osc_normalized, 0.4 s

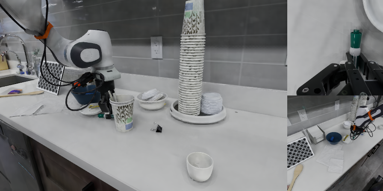R 619 0 14, 0 1 -100, 87 48 1, 17. Camera 138 -575 349, 74 59 -33, 60 -79 -5

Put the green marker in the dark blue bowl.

[0.004, 0.013, 0.076, 0.001, -0.001, 0.001, 1.00]
